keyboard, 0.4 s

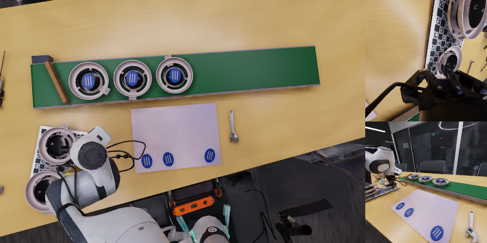R -327 843 -55, -44 90 0, -90 -44 0, 40. Camera 893, 9 99 6, 100 -9 0

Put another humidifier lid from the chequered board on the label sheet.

> r1
